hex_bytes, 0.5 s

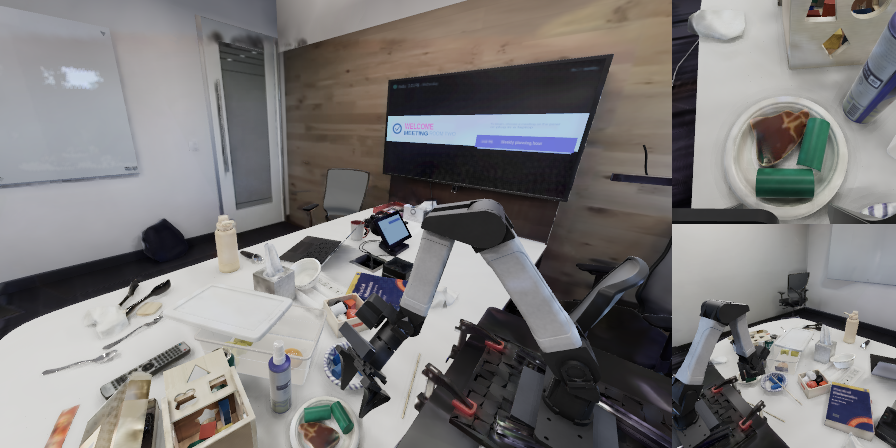R 57 588 452, -65 66 -38, -50 0 87, 74. Camera 648, 1 34 94, 100 -3 0

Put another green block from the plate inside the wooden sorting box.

81480583380C7F980D017
